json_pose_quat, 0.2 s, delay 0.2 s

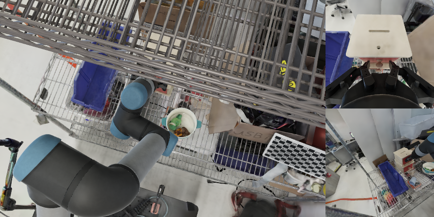R 664 33 170, 57 -1 -82, -2 -100 0, 62. Camera 241 -146 1362, 25 9 -96, 32 -95 0
{"arm": {"position": [0.664, 0.033, 0.170], "rotation": [0.003, 0.954, -0.007, 0.301], "gripper": 0.062}}

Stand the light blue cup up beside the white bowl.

{"arm": {"position": [0.666, 0.035, 0.166], "rotation": [0.003, 0.954, -0.005, 0.299]}}
